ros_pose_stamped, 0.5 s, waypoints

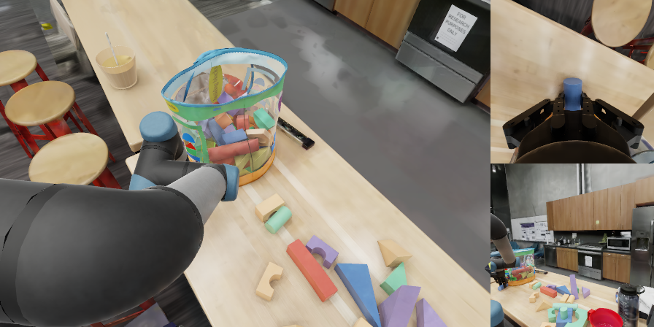R 418 493 26, 14 9 -99, -14 99 7, 29. Camera 162 -2 790, 45 43 -78, 70 -72 0
pose: {position: {x: 0.4177, y: 0.4925, z: 0.0263}, orientation: {x: -0.068, y: 0.994, z: 0.038, w: 0.073}}
gripper: {position: 0.0292}

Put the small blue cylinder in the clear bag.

pose: {position: {x: 0.4019, y: 0.4848, z: 0.1341}, orientation: {x: -0.082, y: 0.993, z: 0.030, w: 0.083}}
gripper: {position: 0.0000}
